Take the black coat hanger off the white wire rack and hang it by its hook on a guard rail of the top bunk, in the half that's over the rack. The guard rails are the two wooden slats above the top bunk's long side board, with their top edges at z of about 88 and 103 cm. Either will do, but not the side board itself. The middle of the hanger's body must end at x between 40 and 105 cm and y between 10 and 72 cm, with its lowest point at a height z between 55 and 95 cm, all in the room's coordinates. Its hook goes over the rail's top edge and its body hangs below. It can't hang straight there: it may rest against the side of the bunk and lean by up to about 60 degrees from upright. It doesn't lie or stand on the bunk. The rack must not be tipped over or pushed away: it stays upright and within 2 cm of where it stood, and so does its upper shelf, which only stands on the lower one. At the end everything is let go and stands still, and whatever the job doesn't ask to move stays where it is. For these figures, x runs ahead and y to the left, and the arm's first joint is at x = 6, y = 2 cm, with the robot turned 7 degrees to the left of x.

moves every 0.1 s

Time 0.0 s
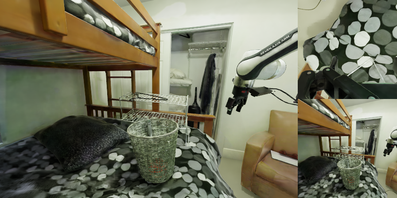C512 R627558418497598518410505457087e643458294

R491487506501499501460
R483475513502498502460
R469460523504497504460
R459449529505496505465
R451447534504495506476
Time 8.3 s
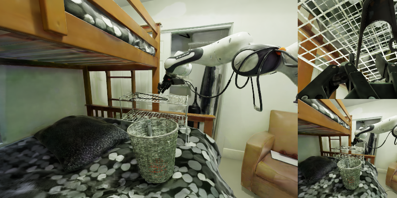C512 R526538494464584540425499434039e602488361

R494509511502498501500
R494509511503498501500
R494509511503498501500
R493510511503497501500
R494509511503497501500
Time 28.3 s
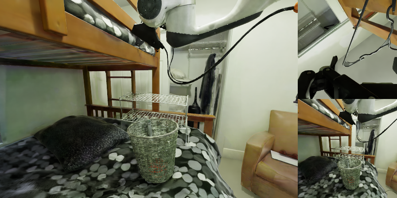C512 R512431426513474596415447497088e613460316

R498498501
R499498500
hold
hold
hold
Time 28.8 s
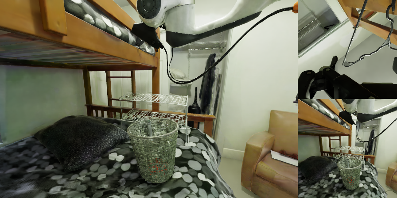C512 R512430427513474596415447497088e613460316

hold
hold
hold
hold
hold
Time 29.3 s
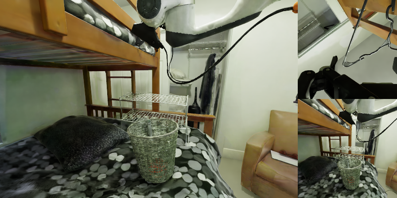C512 R512430427513474596415447497088e613460316

hold
hold
hold
hold
hold
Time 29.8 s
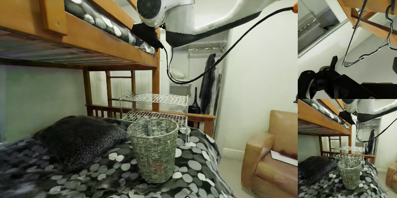C512 R512430427513474596415447497088e613460316

done
